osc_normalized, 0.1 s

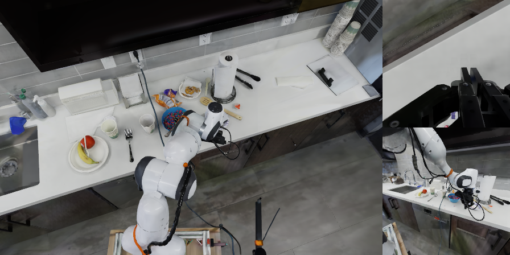R 572 -267 57, 3 -1 -100, 21 98 0, 7. Camera -52 -147 1360, 47 -1 -88, -1 -100 0

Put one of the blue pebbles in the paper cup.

[-0.007, 0.090, 0.049, -0.002, 0.004, -0.003, 1.00]
